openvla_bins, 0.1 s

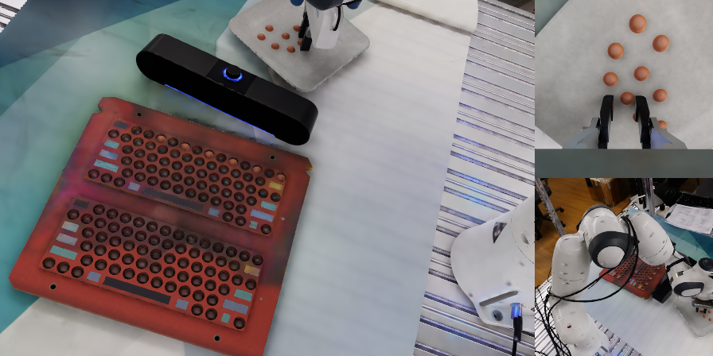R 70 -262 977, -17 48 86, -10 -88 47, 24. Camera 733, 18 -47 -87

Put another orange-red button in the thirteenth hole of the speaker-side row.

128 128 128 128 128 128 70
